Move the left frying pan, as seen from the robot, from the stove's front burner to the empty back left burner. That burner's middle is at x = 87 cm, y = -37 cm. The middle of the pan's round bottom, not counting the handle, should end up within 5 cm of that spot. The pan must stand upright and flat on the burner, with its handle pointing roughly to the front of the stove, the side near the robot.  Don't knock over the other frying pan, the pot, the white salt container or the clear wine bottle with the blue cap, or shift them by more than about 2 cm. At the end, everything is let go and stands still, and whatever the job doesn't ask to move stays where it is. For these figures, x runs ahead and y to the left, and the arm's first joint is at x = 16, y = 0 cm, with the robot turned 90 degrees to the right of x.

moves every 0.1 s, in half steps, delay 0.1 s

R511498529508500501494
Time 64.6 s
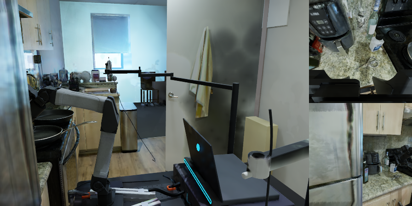C512 R364591467427568496494499600074

R519498556515498504494
R533496598527496506500
R546504626537494504500
R552516640543488502500
R550524642546484499500
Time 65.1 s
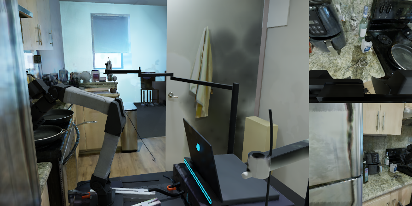C512 R370586487421561510500484599068

R548528642548480497500
R546528639548478497500
R541528637548476497500
R541528633546474497500
R539530632546474497500
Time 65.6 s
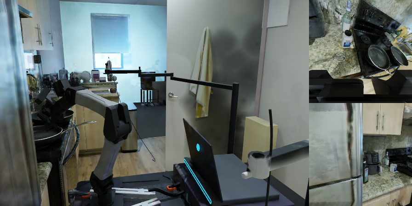C512 R381585521419552528501454589068

R535532632544474497500
R529538633542474498500
R525548636540474496500
R525554636536476496500
R525554634536476498500
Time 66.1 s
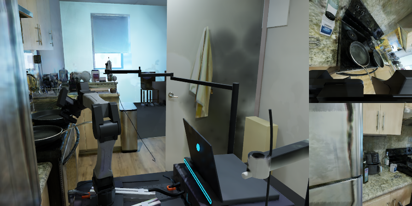C512 R390584553416537539499426568068

R524554630534478499500
R523558626532480499500
R518556606524482500500
R514550591520484501500
R508534568516486502500
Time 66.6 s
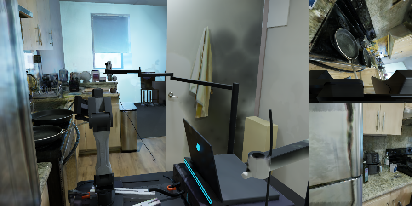C512 R396589581412525541497412547068

R507522556514488502500
R505514534508492501500
R503514518502494500500
R501516508
R502516510
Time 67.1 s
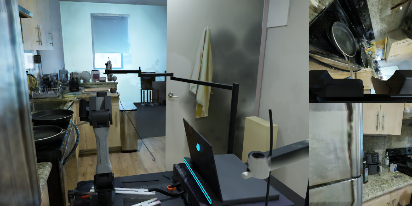C512 R396590587410521539497409540068

R504520510
R504522510
R503522508
R503514504
R502506502
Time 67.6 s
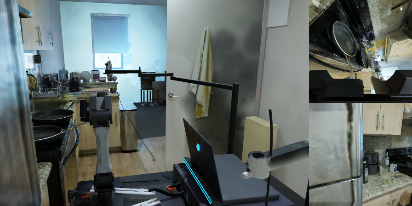C512 R396592588410521538496409541068

hold
hold
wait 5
R489526510513496494500
R479552519529492489500
R480556515525492490500
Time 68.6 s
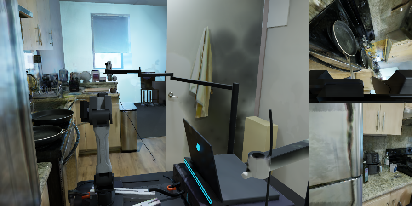C512 R396591590410518539495406532068

R471584511520490485500
R459588512528486482500
R460570506524488486500
R450574506526488484500
R441570511532486483500
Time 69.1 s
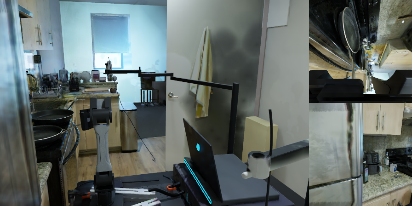C512 R392603595409519537486402515068

R451556508524490484500
R443554513524492484500
R440530519528492486500
R443518521529494489500
R444514519521496493500
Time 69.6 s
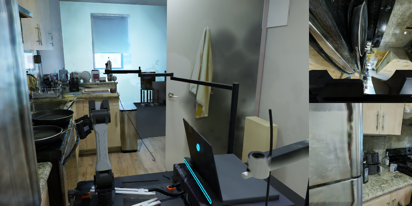C512 R381613599408522532477403499068

R450508516514500496500
R454504515508502497500
R457504511
R467504507
R471506507502502498484
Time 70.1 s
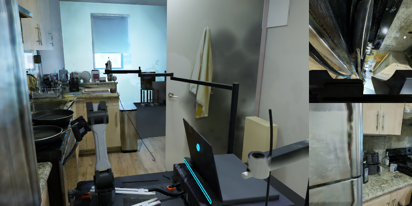C512 R375615602408522532475403494068

R473506506502502500484
R470506505502502500495
R468508503500502500505
R468508503
R474504502
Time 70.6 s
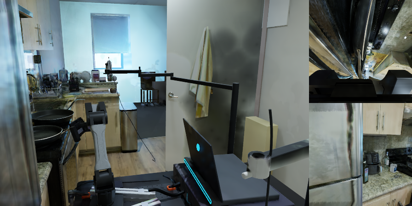C512 R372616604408522532475403493051

R480502499
R484500498
R484502498
R484502498
R483502497
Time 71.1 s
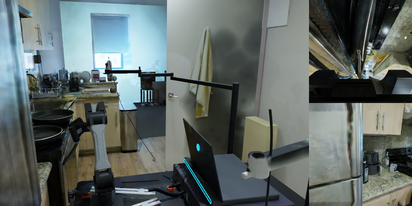C512 R371616604408522533475403493051

R487502496
R493502497
hold
hold
hold
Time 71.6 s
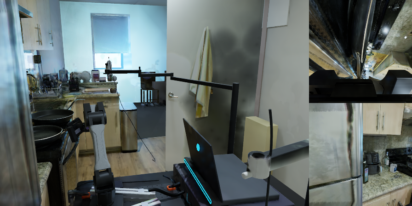C512 R369616604408521533475403493051

hold
R500502500500500498460
R500502500500500498460
R500502500500500500463
R500502500500500500485
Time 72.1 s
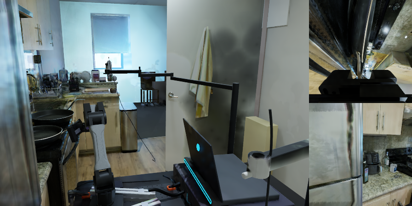C512 R369618604409523534474404494008

R499490496502498502492
R499490496502498502492
R499490496502498502492
R499478496501498506492
R499468496499498508492
R499450496496498513492
R499430496494498515492
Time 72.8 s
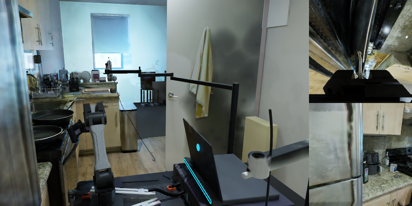C512 R369617604409522534474404494008

R499414496495498517492
R499394496498498516492
R497394496502496516491
R499392496506496515491
R499392494510496515491
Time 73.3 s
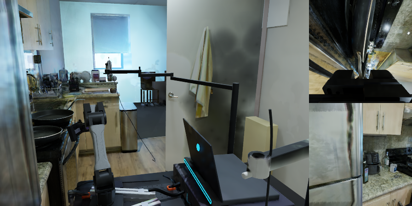C512 R369618604409523534476403502009

R497394494510496515491
R497394494512496514491
R499394494512496514491
R499400492512494512490
R496410488512494510488
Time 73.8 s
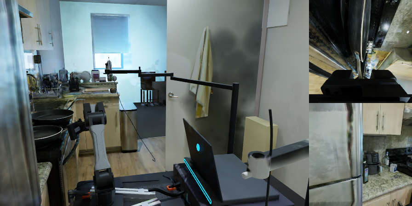C512 R369615605408522534478403503012

R496418488514494510488
R496434490511496508486
R497456492509496505485
R497476496505498503485
R500496500502500500485
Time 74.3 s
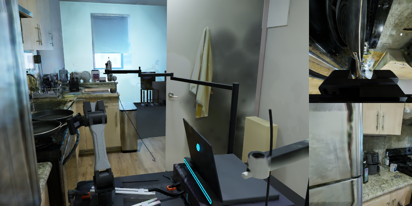C512 R368604603407516532482402497015

R501510504
R503514506
R503514506
R483512495
R463510485
R441508475498506498490
R421506460498506498490
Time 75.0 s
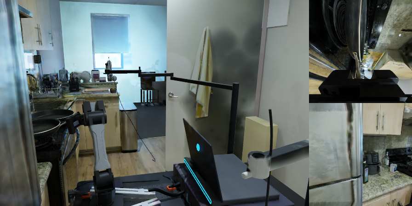C512 R365604602407516533482402496015

R425504459
R429504458498506500490
R436502463498510500490
R443500472500514500490
R443502474500516500490
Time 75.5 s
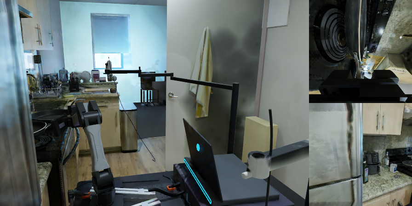C512 R347604592407517532481402497015

R439500473500514500490
R439500475500514502490
R434498476500514502490
R428498477500514502490
R429502483500514502490
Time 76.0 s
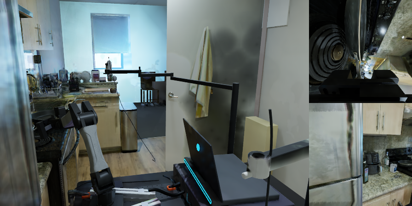C512 R334602582408518534480402497015

R427520485500514502490
R425544487498516498490
R428564491495516495490
R428576493495518495490
R434576494495516495490
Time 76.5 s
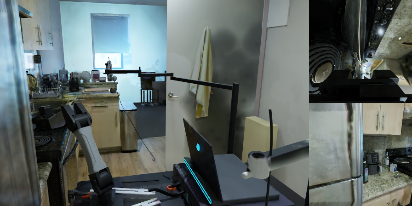C512 R318601574408516535481402495015

R445566498497516496490
R460560506498514498490
R474552512500514502490
R482546517500514502490
R489538518500514502490
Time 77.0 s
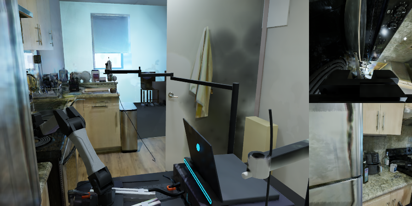C512 R310610570409519537479402497015

R491538518500512502490
R490542516502510502490
R490548514502510500490
R490550512500508500490
R491554509500508498490
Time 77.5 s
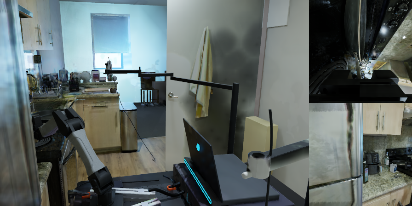C512 R310611571409517538481402496015

R491560509500508498490
R493560509497508496490
R495558509497508496490
R495556509497508494490
R495556509497508494490
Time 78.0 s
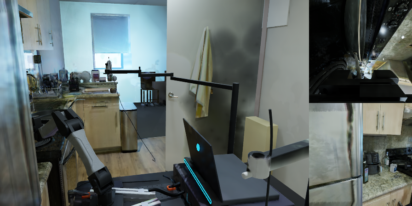C512 R309612571409515538482402496015

R495556509497508494490
R495556509497508494490
R497552507499508494490
R501542508499506492490
R503534508501506492490
R505524507503504493490
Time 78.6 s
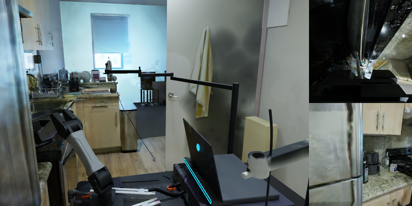C512 R308616571409515540483402498013

R505518505503504493490
R503518506503502493527
R503518506501502494527
R503518506501500494524
R506540501496500490500
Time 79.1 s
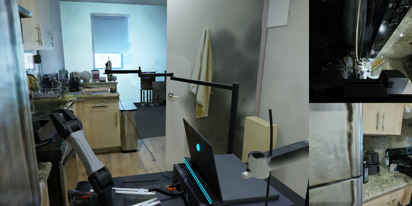C512 R308612572410511542486401496043

R504546497496498488500
R503544495496498490500
R503542495496498490500
R503542495495498491500
R513530492495498493512
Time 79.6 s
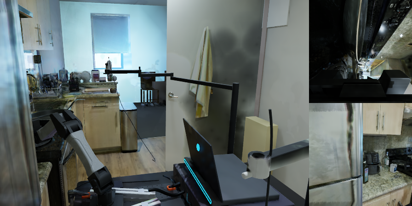C512 R308613572410513542484402494040

R520512487495498495512
R541494477495498497506
R500500500500500500500
R500500500
R493494507
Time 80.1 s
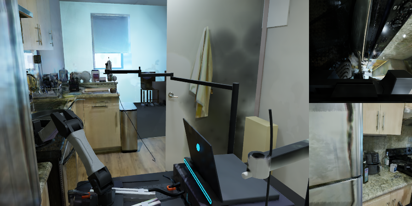C512 R310616570410516541481402496050

R495496505
R495496505
R506486499500500502493
R517478493500500502493
R540476484
R561466472
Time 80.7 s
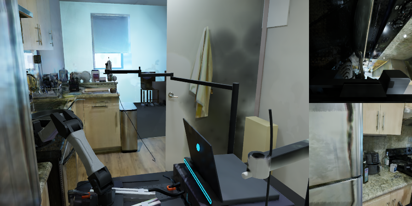C512 R311618569410517541480402496042

R576460468
R584452469
R574448479503500508500
R574430479503500508500
R575414474503500508500
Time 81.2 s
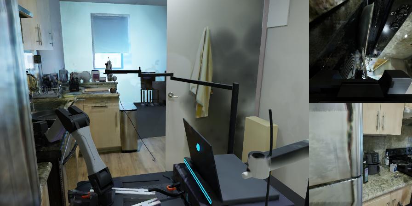C512 R326617563411519542478403497043

R566390472504498510500
R557372475506498511500
R536400486505496509500
R523438492503496508500
R512474496
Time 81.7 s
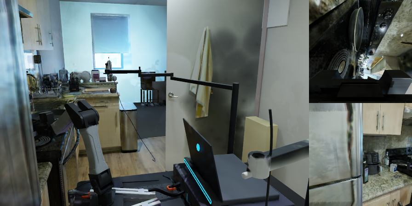C512 R334601559411515543481402495043

R510484496
R508482497
R510482498
R508480499
R508480497
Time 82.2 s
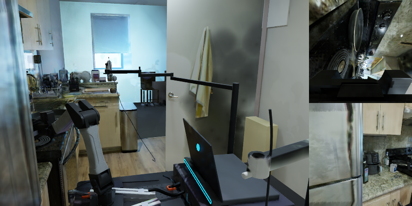C512 R335601559411516542480402496043

R504484497
R502492498
hold
R500504502
hold
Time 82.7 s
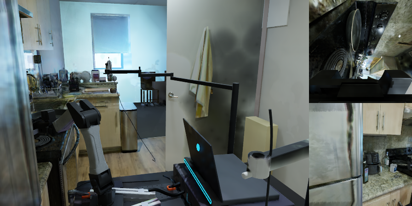C512 R335599559410514541482402495043

hold
hold
hold
hold
hold
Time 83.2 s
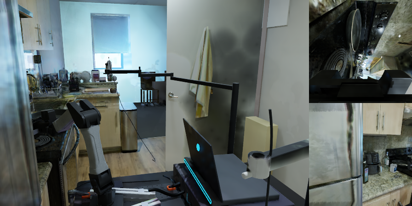C512 R335599559410514541482402495043

hold
hold
hold
hold
hold
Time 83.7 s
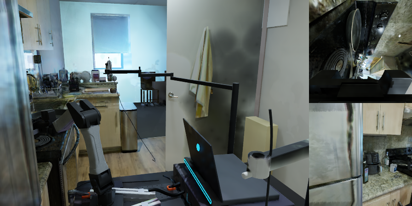C512 R335599559410514541482402495043

done
